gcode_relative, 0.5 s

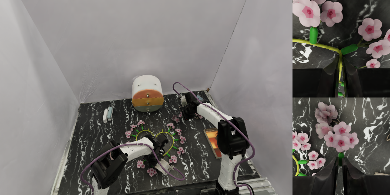R 458 -237 86, 46 10 -88, 26 -96 3, 9. L 222 29 15, -9 -10 -99, -68 74 -1, 5. Camera -93 58 892, 69 -4 -72, -8 -100 -3

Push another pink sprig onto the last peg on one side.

T1 G91 G1 X-19.4 Y119.1 Z-6.0 A2.0 B-3.4 C-7.6 S0.0
T2 G91 G1 X0.0 Y0.0 Z0.0 A0.0 B0.0 C0.0 S0.0
